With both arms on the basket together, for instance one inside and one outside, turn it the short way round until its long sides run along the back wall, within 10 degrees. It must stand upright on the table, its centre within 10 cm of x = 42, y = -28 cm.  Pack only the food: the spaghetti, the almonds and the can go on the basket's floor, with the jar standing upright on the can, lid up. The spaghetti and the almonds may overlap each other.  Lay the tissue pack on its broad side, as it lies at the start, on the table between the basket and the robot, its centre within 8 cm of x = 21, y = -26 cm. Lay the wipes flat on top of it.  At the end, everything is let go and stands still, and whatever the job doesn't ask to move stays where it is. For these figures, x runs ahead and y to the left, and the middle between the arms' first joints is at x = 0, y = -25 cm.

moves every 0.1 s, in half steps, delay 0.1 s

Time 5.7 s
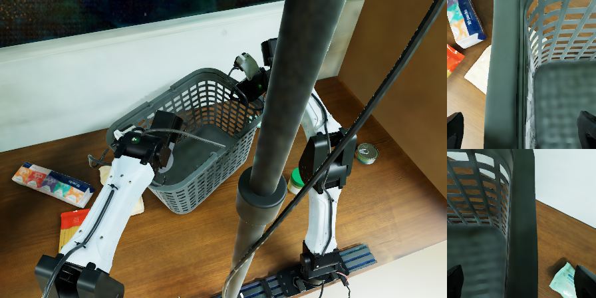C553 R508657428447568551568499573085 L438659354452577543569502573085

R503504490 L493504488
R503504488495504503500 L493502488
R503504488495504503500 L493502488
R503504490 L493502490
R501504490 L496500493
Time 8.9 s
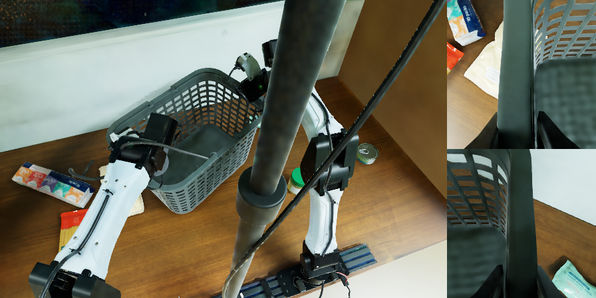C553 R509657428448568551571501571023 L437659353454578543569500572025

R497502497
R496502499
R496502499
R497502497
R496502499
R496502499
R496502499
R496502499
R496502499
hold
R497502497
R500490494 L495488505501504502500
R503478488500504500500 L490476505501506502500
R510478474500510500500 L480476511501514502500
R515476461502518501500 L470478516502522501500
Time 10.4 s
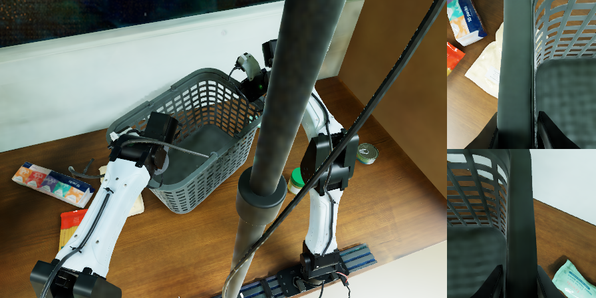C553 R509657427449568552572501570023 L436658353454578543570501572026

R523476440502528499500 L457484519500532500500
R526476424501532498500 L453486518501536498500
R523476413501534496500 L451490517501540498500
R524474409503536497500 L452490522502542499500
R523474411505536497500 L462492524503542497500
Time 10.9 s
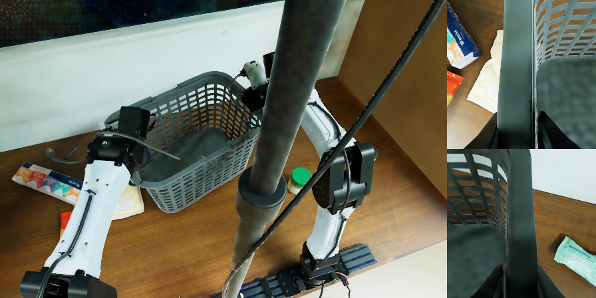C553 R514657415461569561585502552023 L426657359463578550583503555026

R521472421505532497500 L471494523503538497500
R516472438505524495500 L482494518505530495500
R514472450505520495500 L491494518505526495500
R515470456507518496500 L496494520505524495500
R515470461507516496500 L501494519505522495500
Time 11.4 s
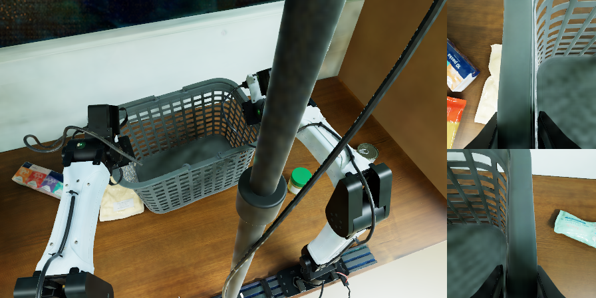C553 R515657404472570566593502538023 L420657363472579555591504541026

R516470467507514496500 L505494518506520493500
R516476473507510498500 L508496515506516493500
R515482477507508498500 L511500513507516496500
R514486481507508498500 L511504513505514495500
R511494482505506497500 L509510511506512493500
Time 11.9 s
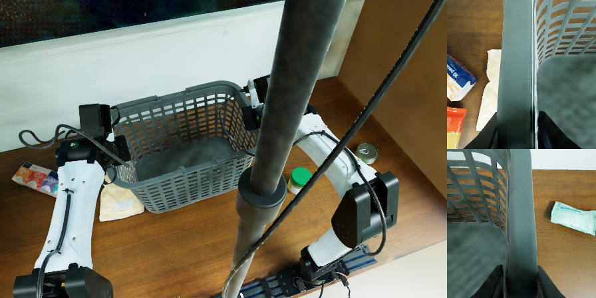C553 R517657399476570568595502532023 L418658365476579557594503535026

R508496486505506497500 L510512509505510495500
R508496488503504497500 L511510505504508495500
R509498490 L512508501504506495500
R509498492 L510506501504506495500
R509498492 L510506501503506497500
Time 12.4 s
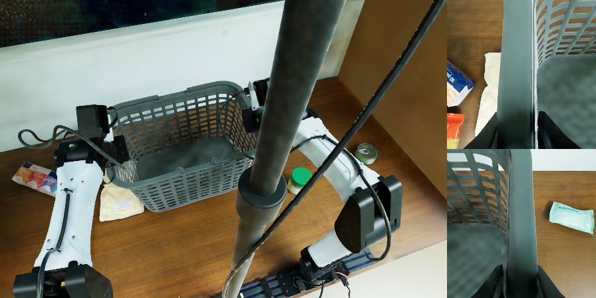C553 R517657399477568569595502531023 L418659365478578558594502533026

R509498492 L512506501503506497500
R508496494 L512506501504506495500
R505496495 L509506498502504494500
R505496497 L509506496
R504496499 L511506497
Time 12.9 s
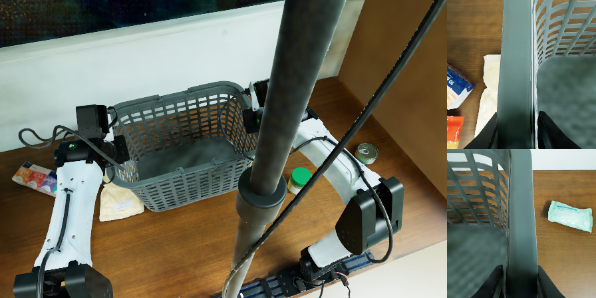C553 R517657398478568570596501529023 L418659366479578559595502531026

R502496499 L510506495
R502496501 L510506495
R502496501 L510506495
R502496501 L510506495
R502496501 L509506496
R502496501 L509506496
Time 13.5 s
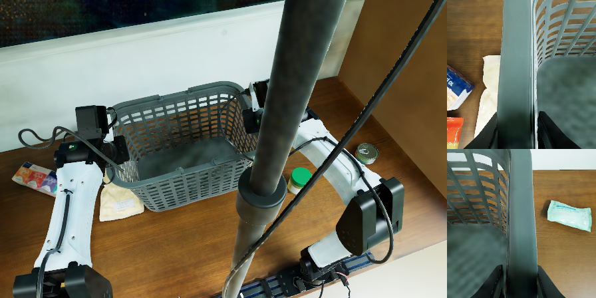C553 R517657398478568570596501529023 L418659366479578559595502531026

R502496501 L507506496
R502496501 L507506496
R501496502 L507506498
R501496502 L507504498
R501496502 L507504498
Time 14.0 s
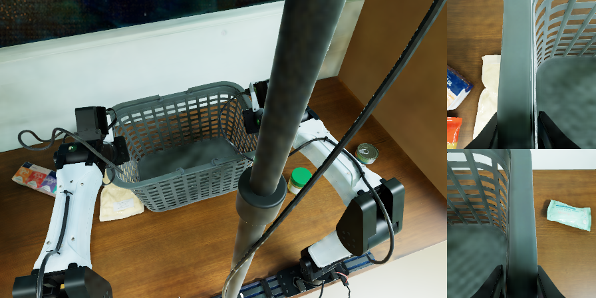C553 R517657397478568570596501529023 L418659366479578560595501531026

R501498502 L504504499
R501498502 L504504499
L504504499
L502504499
L502502499
L502502499
L502502501
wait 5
R499498502502500501540 L502502501499500502540
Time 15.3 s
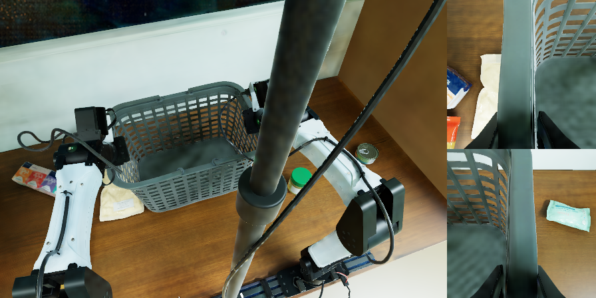C553 R517657397478568570596500529023 L418659366480578560595500531026

R499498502500500500540 L502502501499500502540
R498494506502508509528 L501494504502500501526
R502494507501514513508 L498488506504500501506
R504494507501516513500 L500488506
R504494507499514512500 L498486506
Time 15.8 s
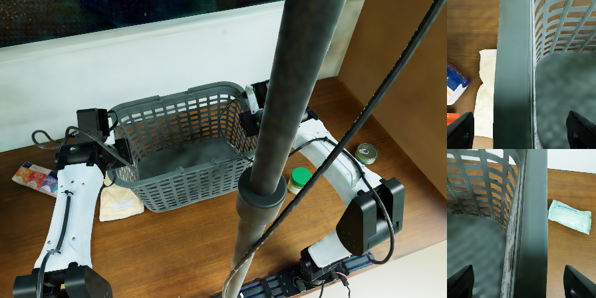C553 R517657396477569568593495537069 L419661365481579558595500531069

R507496506499514512500 L498488506
R505496505499512510500 L498488506
R505498504500510508500 L500488506
R506500502499508504500 L501488504
R506500502 L499488504
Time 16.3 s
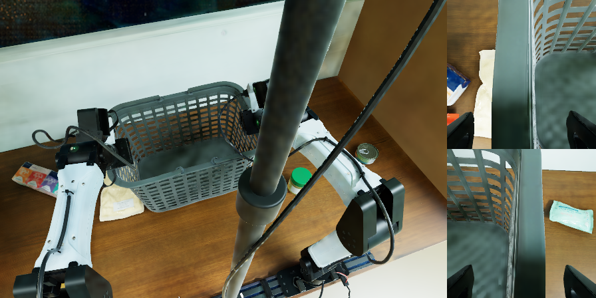C553 R516657397477569569595500532069 L419661365481579558595500531070

R506500502 L498490501
L498492501
L498496499
L498496499
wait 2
R512454493498500501535 L499464496502498501526
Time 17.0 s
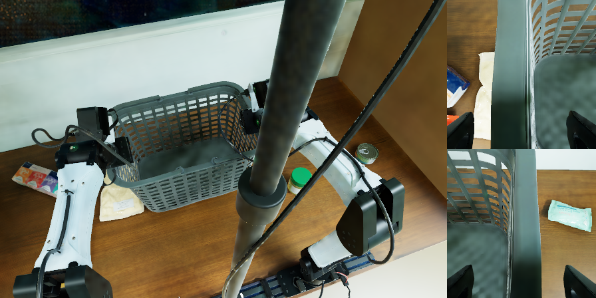C553 R517657397478569569595500530069 L419660366481578559595500531070

R524410488495502503535 L498430491501498498526
R545398502498506508517 L488422499502492494512
R558422515497506512500 L476440510502486492500
R566464515487506511500 L469466514497482489500
R538484513487498509500 L470488510495482490500
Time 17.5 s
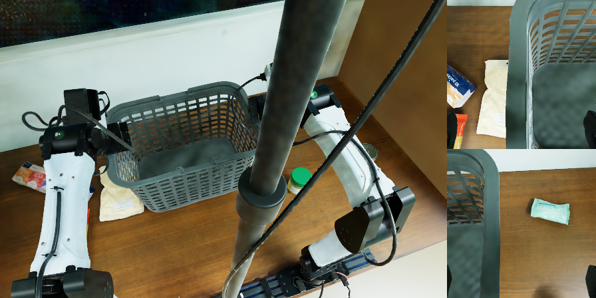C553 R530643396484573566598502521104 L418645366480578559594499534095

R536496512490496507500 L459492505497482489500
R545506511490496505500 L448494500495480488500
R565512512489498503500 L436492498496478486500
R544510513491496504500 L450498500497482489500
R542516512491494502500 L452508499497484489500
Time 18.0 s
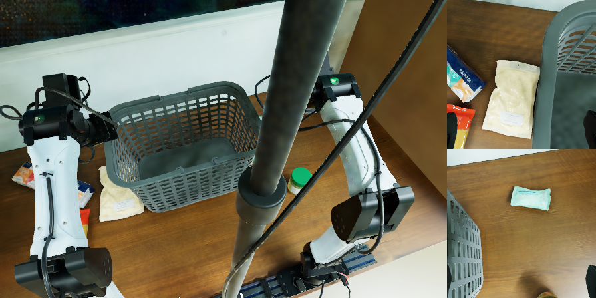C553 R544644397487578561599505514104 L408641367477580555589494545095

R547522511491496502500 L447514495495484488500
R563530512489498501500 L435518494493480488500
R545524511491496502500 L449518496495484490500
R543532510489496501500 L454528499495484490500
R547536509489496501500 L454536499493482490500
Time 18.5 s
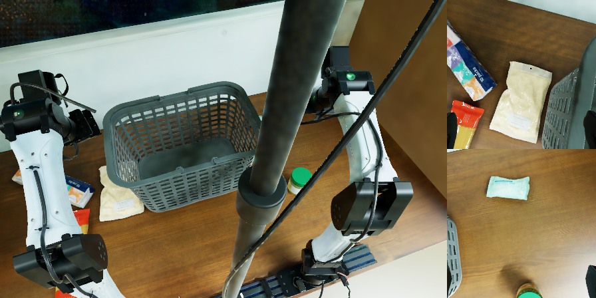C553 R556649399490582556599505509104 L399643366476582551584491553095

R561544511487500501500 L446546499491478489500
R545538509489498501500 L455542498492482491500
R543542508487496502500 L457546496492482491500
R548546507487498502500 L457548498492480491500
R562550509485500500500 L450560500490476491500
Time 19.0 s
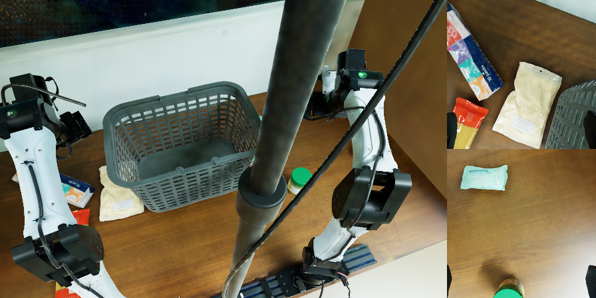C553 R570656400495586550600504503104 L391648367474585547578489562095

R545538509489498501500 L456560500490480491500
R547536509489498501500 L457560498490480491500
R555534512489500501500 L454564493490478491500
R569538513489502501500 L450576494488476490500
R552532513492500500500 L459572492486478492500
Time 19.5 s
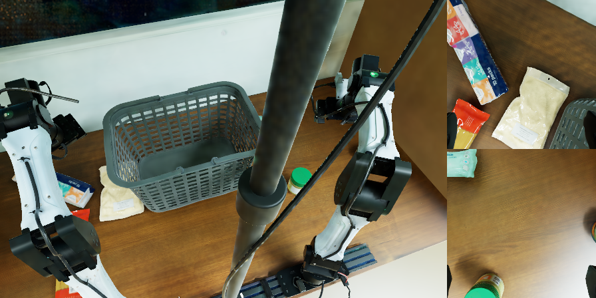C553 R583664401499591542600503497104 L384655368473586543571487570095

R551530512492498500500 L459574490484478491500
R556530514492500500500 L455572489486478492500
R573536515490502497500 L447574489486474492500
R557534510492502500500 L455564489489478495500
R555534510490500497500 L455562491489478495500
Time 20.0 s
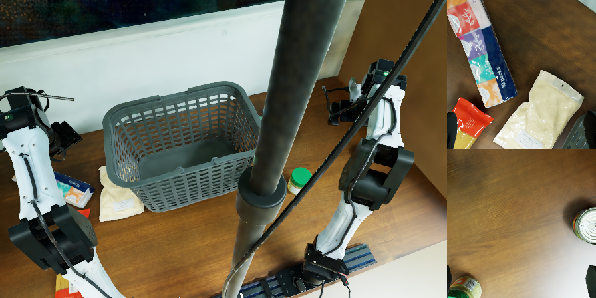C553 R596672402501593536600502492104 L377665369473590535562488578095

R561534511490502497500 L455560491490476493500
R577540514489504495500 L447572489488474492500
R562538507488504497500 L453560491489478495500
R562538507488504497500 L453550491491478495500
R566536510488504497500 L452544494493476496500
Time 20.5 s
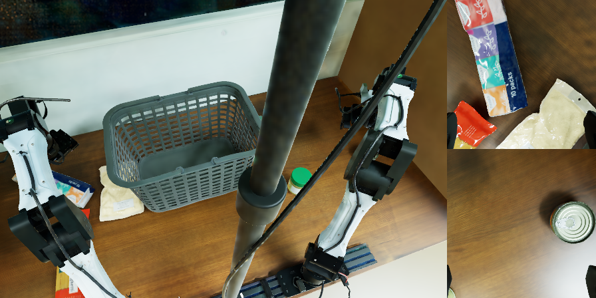C553 R608678404504596528599500487104 L371675369474592528553490584095

R576540511488504497500 L448552491491474495500
R565538506490504497500 L456552487491476495500
R555536505490502497500 L461548485491480495500
R546526507492500498500 L463538485491482495500
R543524508494500498500 L465534486492482498500
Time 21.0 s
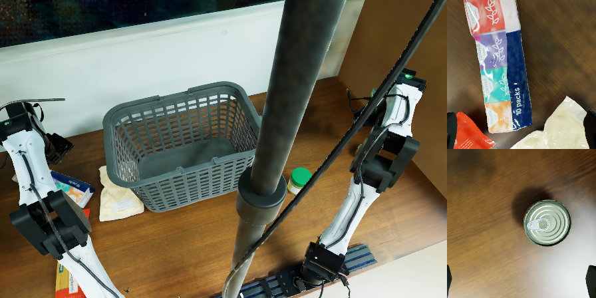C553 R620684405507597522598497482104 L365681370474594523544491589095

R540526505494500498500 L466536488492484498500
R534526504 L471534485492486498500
R526522503494500498500 L475530487492486498500
R522520504 L475528485492488498500
R522518504 L475526485492488498500
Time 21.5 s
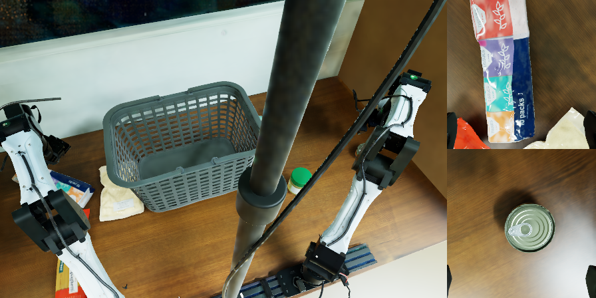C553 R626687406509598519598495481104 L362685371474594521540491591095

R522520502496500501500 L478528483492488498500
R523520500 L476528483492488498500
R518520501 L480526484494490498500
R512518501 L482522484494492498500
R506514502 L484522483494492498500
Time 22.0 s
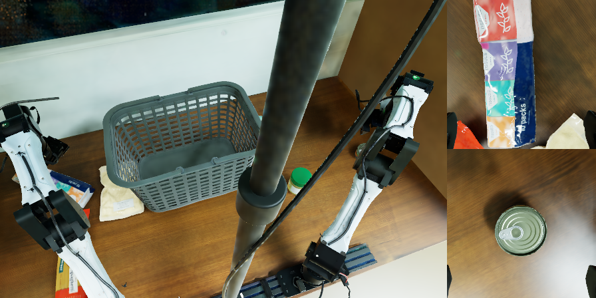C553 R629688406510598518598494479104 L360686371474594519537491592095

R506512502 L486520484494494500500
R504512501 L486520484492494498500
R504512499 L487522482492494498500
R502508501 L487520486494494498500
L492514491496496501500
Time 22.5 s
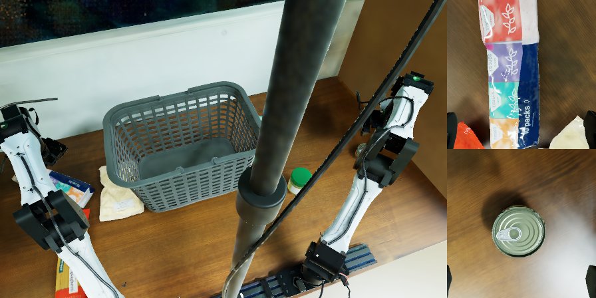C553 R629690406509598517598494480104 L359687369474595518535492593095

L499512496
L502510499
L502504501
hold
hold
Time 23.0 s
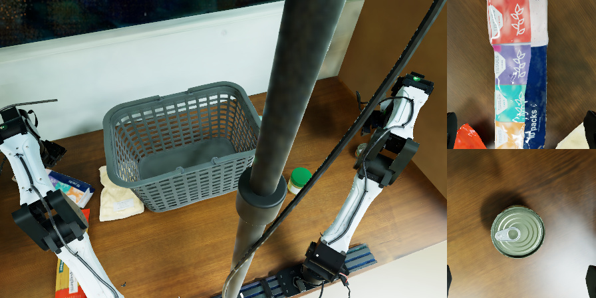C553 R630690406509598517598494481104 L358689368473595516534494594095

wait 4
L490526507
L477554514499500498500
L471572513495500496500
L470580512495500496500
L467558513
L470532510
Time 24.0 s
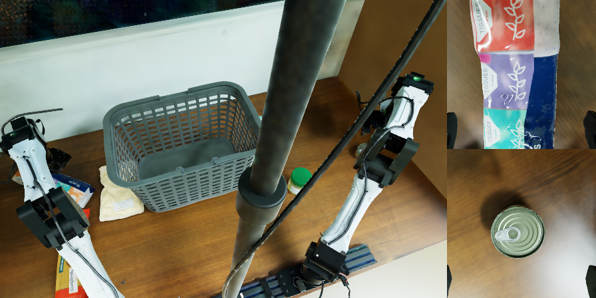C553 R630690406509598517598494481104 L354704372475596513533496594095

L478526504
L484532498
L488526497
L489526495
L488522497
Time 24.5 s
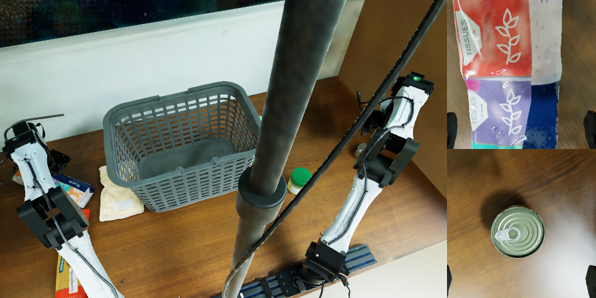C553 R630690406509598517598494481104 L352708373473595515533495594095

L488522497
L489524495
L491524495
L491524495
L491520495
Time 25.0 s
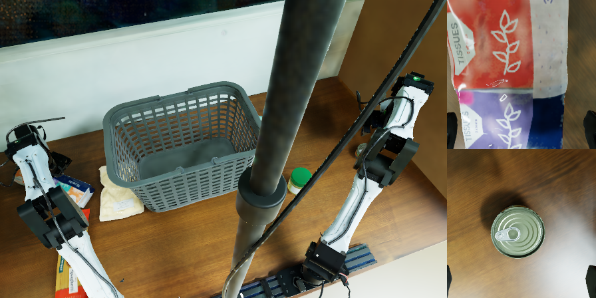C553 R630690406509598517598494481104 L351711374473595515533495594095

L493514494
L493508494
L493502496
L493502494
L493502496
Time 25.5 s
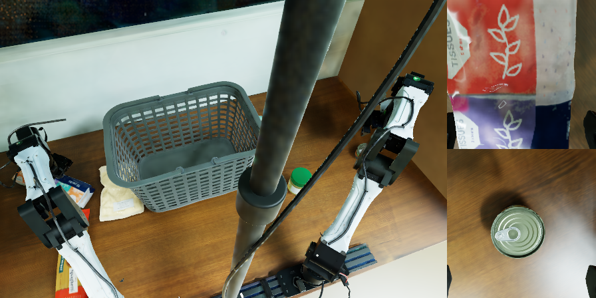C553 R630690406509598517598494481104 L350713374474595514533495594095

L495500496
hold
hold
hold
hold
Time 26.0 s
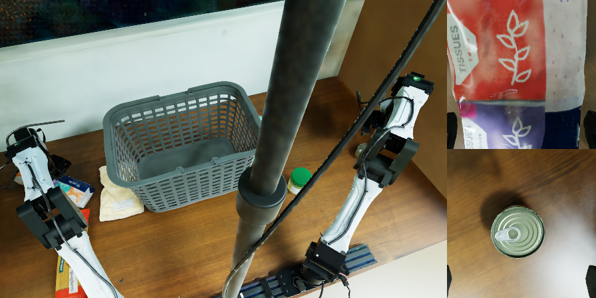C553 R630690406509598517598494481104 L350714373474596514534496594095

L499496502
L499496502
L499494502
L498494501
L499496502
L499496502
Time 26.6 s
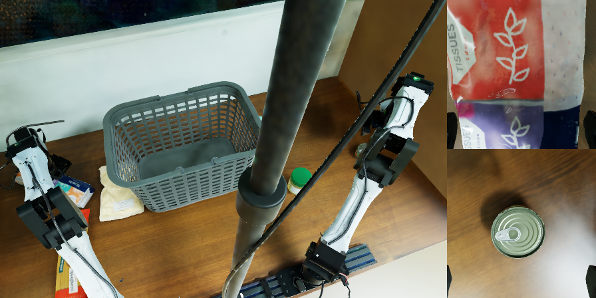C553 R630690406509598517598494481104 L350713373474596514534495594095

hold
hold
L500498500500500500495
L500498500500498500495
L500498500500498500492
L500500500500498500492
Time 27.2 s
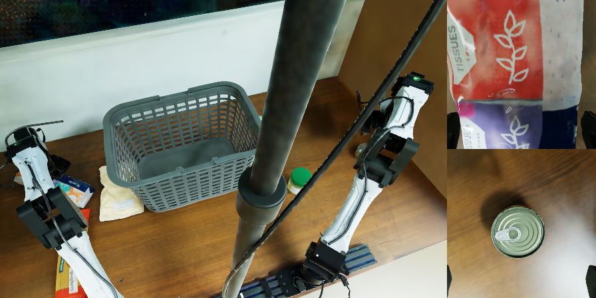C553 R630690406509598517598494481104 L350713373474595514534495594088

L500502500500500500492
L500502500500500500492
L501504498500500500492
L501502498500500500492
L501504498499500498492
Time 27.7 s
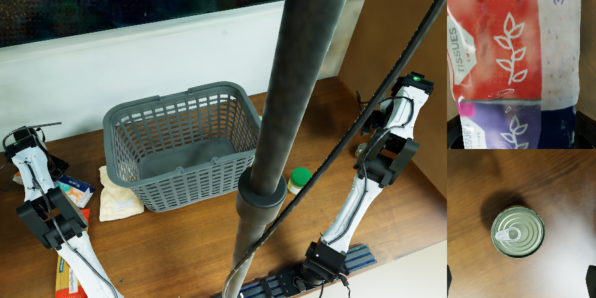C553 R630690406509598517598494481104 L350713373474595515534495594073

L501504498499500498492
L500502500500498500492
L500502500500500500492
L501504498500500500492
L501504498500500500492
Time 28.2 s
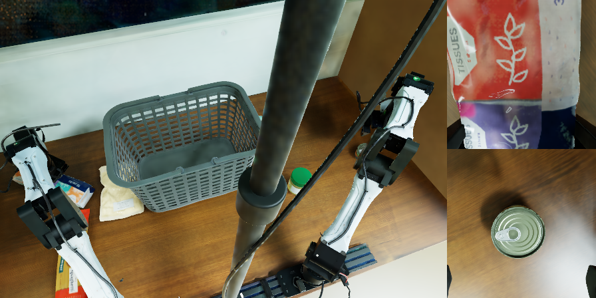C553 R630690406509598517598494481104 L349713374474595515534495594066

L501502498498500499495
L503502497498500499495
L501502498500500500506
hold
L503502497
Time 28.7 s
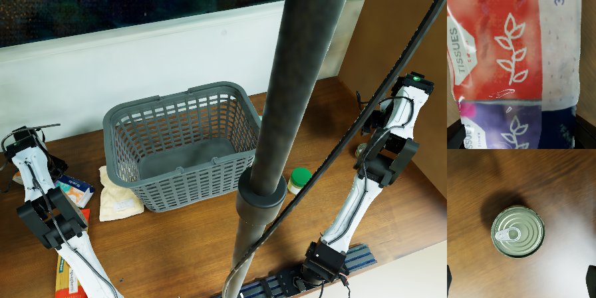C553 R630690406509598517598494481104 L349713374474595515534495594066

hold
hold
hold
hold
L506464493
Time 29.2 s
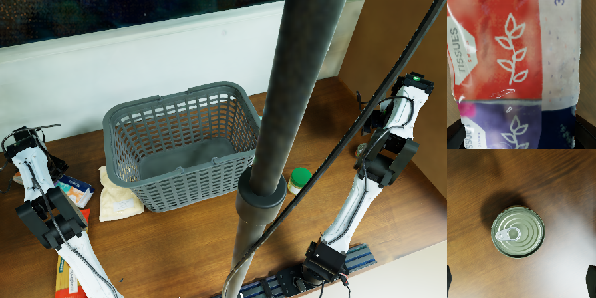C553 R630690406509598517598494481104 L349713374474595515534494594066

L509426490500504500500
L521412479505514504500
L522410481518522511500
L541404460516530511500
L527394470516524511500
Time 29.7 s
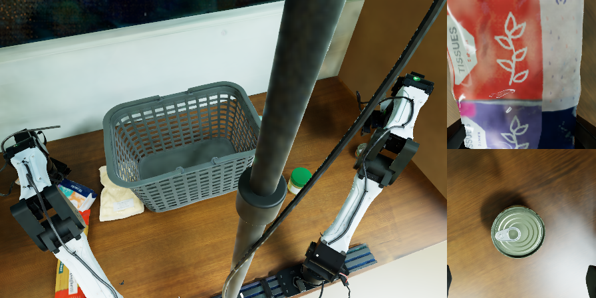C553 R630690406509598517598494481104 L357711366479597513540496592066

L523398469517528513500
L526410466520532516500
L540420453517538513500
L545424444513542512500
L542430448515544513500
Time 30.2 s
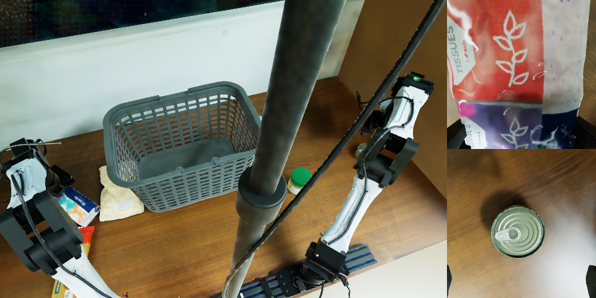C553 R630690406509598517598494481104 L366704356482596523555491583066

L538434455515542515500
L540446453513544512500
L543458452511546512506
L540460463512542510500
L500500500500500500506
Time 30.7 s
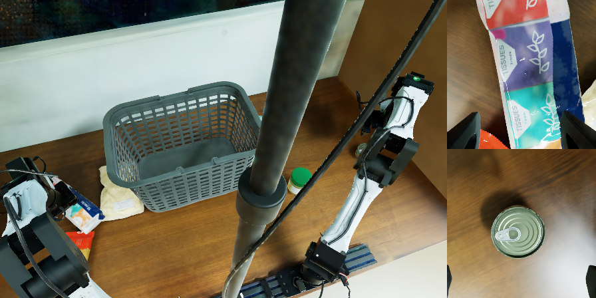C553 R630690406509598517598494481104 L377700342486595529573490567059

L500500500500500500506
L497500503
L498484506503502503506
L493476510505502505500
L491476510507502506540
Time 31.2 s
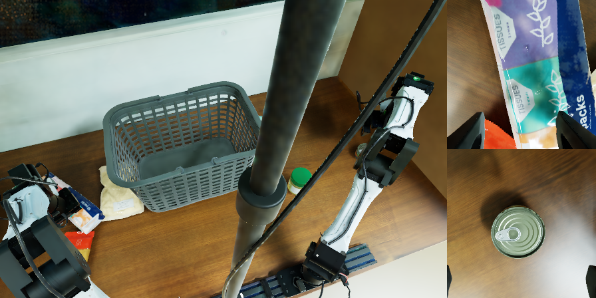C553 R630690406509598517598494481104 L378703340488596527573489568052

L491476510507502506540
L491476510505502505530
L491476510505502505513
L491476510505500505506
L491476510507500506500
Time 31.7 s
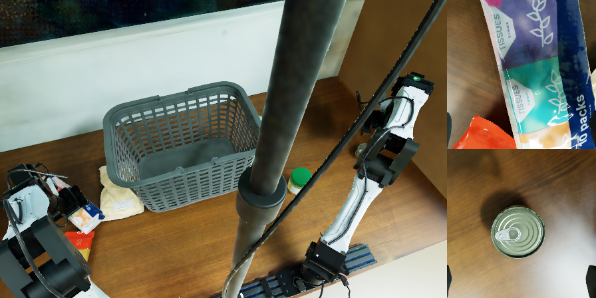C553 R630690406509598517598494481104 L378703340488596527573490568104

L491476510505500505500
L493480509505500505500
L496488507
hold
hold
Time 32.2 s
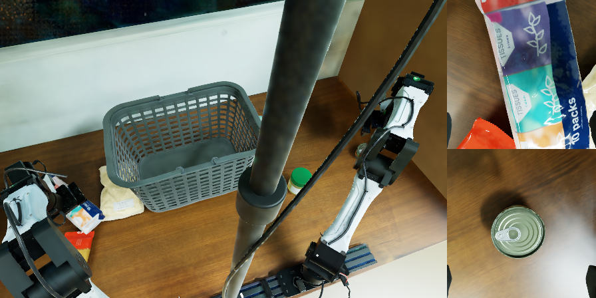C553 R630690406509598517598494481104 L377700342486595530573489567104

hold
L493494523492488498495
L487488544482476497495
L478496562476466495494
L482522563471458492500
L482558543477464493500
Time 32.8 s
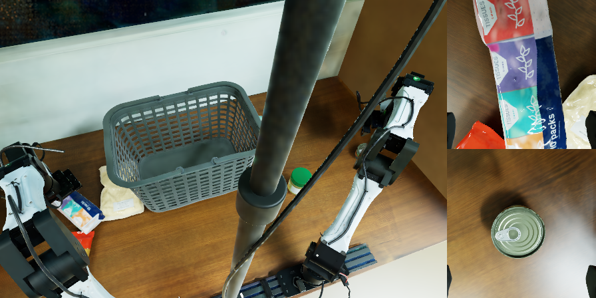C553 R630690406509598517598494481104 L374693350485597519566495575097

L480574527485472496500
L487582511487480496500
L489574509490486497500
L493566509490490497500
L499554504491492495500
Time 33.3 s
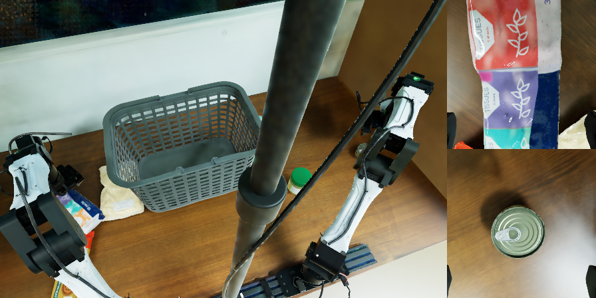C553 R630690406509598517598494481104 L370701354482598513557499582097

L501556502491494495500
L501552502493496496500
L501554502493496496500
L504558499491498493500
L505562495491498493500
